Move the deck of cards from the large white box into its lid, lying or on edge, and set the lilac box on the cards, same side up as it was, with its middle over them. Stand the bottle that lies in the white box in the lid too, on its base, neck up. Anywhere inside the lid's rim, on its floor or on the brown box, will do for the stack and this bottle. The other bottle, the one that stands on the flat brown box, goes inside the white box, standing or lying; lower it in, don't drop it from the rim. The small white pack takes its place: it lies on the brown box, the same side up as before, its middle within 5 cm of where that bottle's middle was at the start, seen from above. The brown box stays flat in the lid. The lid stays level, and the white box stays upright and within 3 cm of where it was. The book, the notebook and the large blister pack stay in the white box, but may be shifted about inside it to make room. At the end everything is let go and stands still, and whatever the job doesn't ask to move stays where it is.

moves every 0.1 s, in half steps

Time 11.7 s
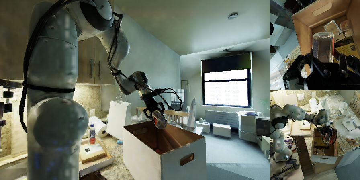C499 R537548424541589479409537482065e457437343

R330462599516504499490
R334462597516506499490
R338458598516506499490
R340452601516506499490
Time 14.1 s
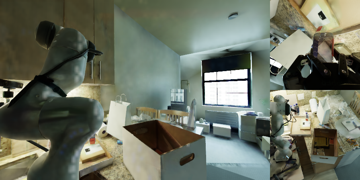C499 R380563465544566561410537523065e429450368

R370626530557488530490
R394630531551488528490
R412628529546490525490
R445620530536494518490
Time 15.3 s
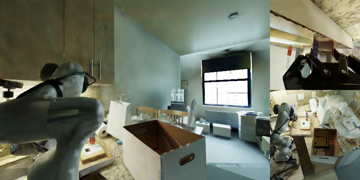C499 R363611468523547585403507523065e412483391

R495490518508500496490
R497488515505500496490
R498488513
R498488513
R498488513
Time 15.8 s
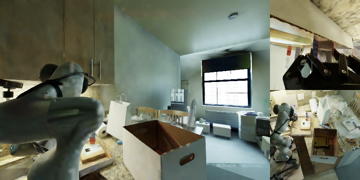C499 R362611469523545586403507523065e412483391

R498488513
R497490508
R498492503
R500496500
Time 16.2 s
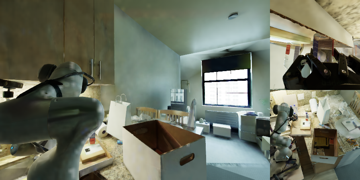C499 R362610471523544587403507523065e411484391

R503496499
R504498498
R504500498
R504500498
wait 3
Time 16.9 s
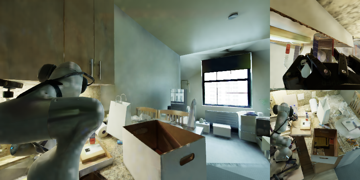C499 R362610471524544587403508522065e411484391

hold
hold
hold
hold
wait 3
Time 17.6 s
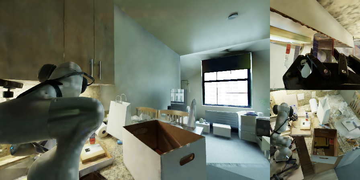C499 R362610471524544587403508523065e411484391

hold
hold
R500498500500500500523
R500498500500500500523
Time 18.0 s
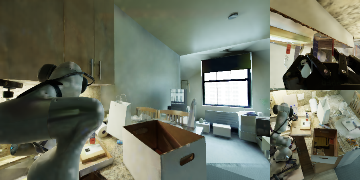C499 R362610470524544587403508523069e411484391

R500498500500500500523
R500498500500500500515
hold
hold
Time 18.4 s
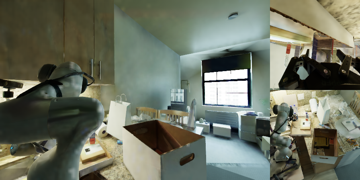C499 R362610471524544587403508523087e411483391

hold
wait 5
R493464475
R486430449
R493394432494502505500
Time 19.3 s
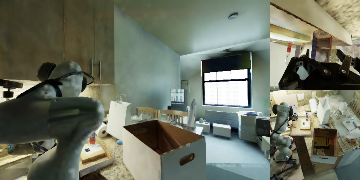C499 R361607467525545586403508524087e411480389

R505366426488504511500
R538342434475508522500
R566332446461510532500
R600332460455514537491
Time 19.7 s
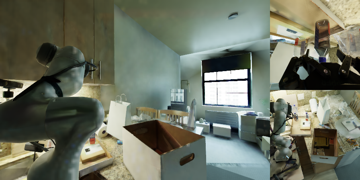C499 R362587458525560576405502530087e420461378

R624334468454516539491
R648356475459520535486
R658378478464520528494
R667406484470522523488
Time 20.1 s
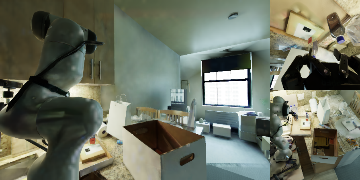C499 R383566455520581555409494542072e435442356

R668424489473524518493
R669434495477524516487
R670434500477524516493
R669432505478524514487
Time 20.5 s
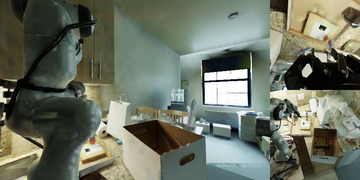C499 R410558454520591536417496555058e437437340

R669430509480524515493
R670432507479524512488
R668434506477524513493
R669438502478522511489
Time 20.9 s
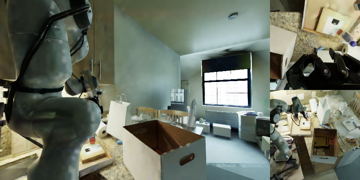C499 R437549453517596521425499566046e439435333

R669442502479522512495
R669450495482518512492
R672458487485516511500
R671466477489514512495
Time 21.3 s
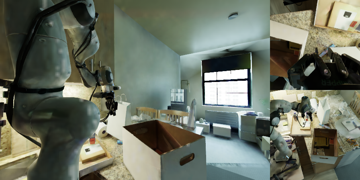C499 R463544449512599510432501573038e443435333

R673472471493512510500
R672476465493510510488
R673478461494510508490
R674478462495510511491
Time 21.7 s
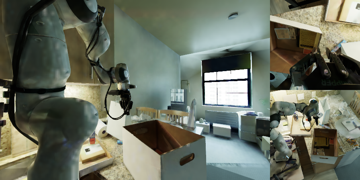C499 R489541442507600505436501576026e446435332

R675480465495508511500
R679490470496508509500
R682502475494510508500
R676536488499510502500
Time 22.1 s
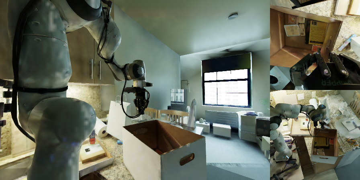C499 R514539433503600504439499579026e451435334

R668564499504512498500
R645602515510512490500
R627626527516512484500
R607642532520510482500
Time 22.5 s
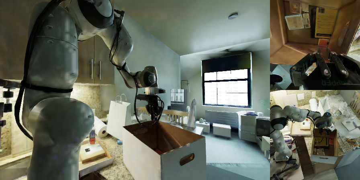C499 R534552433508599509444497583026e460438343

R592648532522510481500
R572638533526512487500
R558626535530514492500
R546614539535516495500
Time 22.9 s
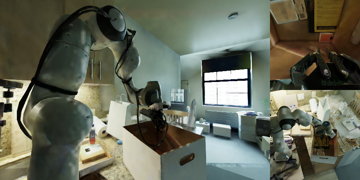C499 R543573437515596523449488585026e470444353

R538606543536516498500
R534604543536514498500
R533606544537514499500
R532602542533512501500
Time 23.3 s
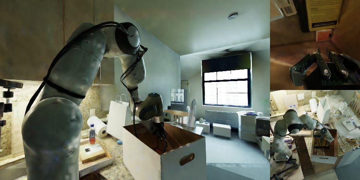C499 R545588442517591538455473585026e483452358

R532598539530510506500
R533590540526506508500
R533584544523502509500
R530580548522498510500
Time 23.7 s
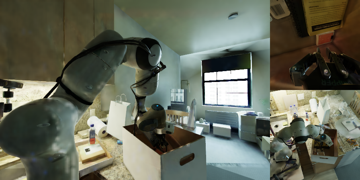C499 R546601444514587547459462583026e502464353

R526578550520496509500
R523578547522496508500
R524580546522496508500
R521558536518498505500
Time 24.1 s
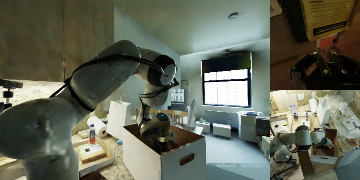C499 R547612447508584554459454579026e513476350

R521538529513500502500
R520516524510500500500
R516502523507500497500
R512496521507500497500
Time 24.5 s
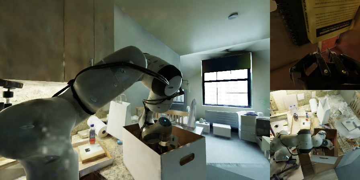C499 R548615449507583556460451577026e517483348

R510498517505500496500
R509502511
R505506506
R505508503
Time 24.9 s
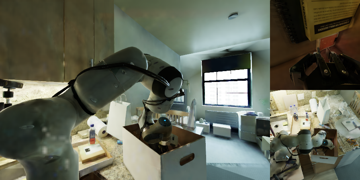C499 R549614451508582557458450576026e517484348

R502506501
hold
hold
R499496502
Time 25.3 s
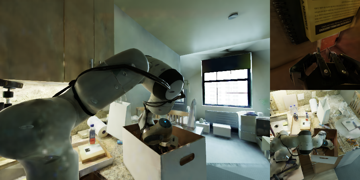C499 R549615451508581558459450576026e518485347

R500496500
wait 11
R497510498
R496522499
R494528501
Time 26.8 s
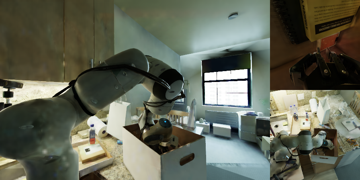C499 R550616451508581558460450576026e518485347

R493532503
R491534506
R493534510
R488540506
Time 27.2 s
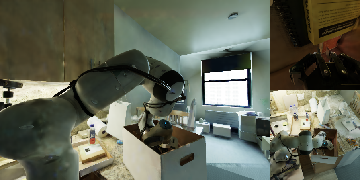C499 R549618450507582557460450576026e519487347

R485544504
R483550500
R480552498
R485544494
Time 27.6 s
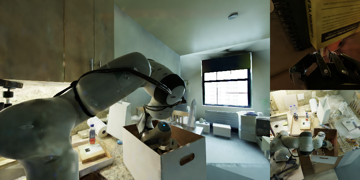C499 R548620449508581558459450576026e519489347

R488544489
R490544483
R493544478
R495544472
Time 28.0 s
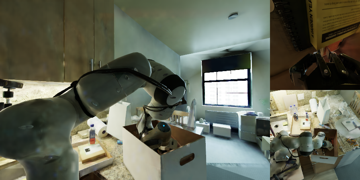C499 R548620449509581558458450576026e520489347

R498544467
R500544461
R502544458
R501544457
